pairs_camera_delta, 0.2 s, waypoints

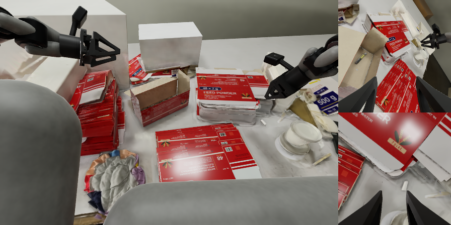R 359 -63 590, -22 40 89, 82 -42 40, 29. L -164 -174 498, 86 0 50, 50 -7 -86, 49. Base. Camera 543, 1 -68 -73

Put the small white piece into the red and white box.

R: position x=+23 y=+33 z=+28 grip=+1 | L: position x=+0 y=+0 z=+0 rotation rx=+0.0 ry=-0.2 rz=+0.3 grip=+1 | base forward=+0 left=+0 turn_left=+0.0
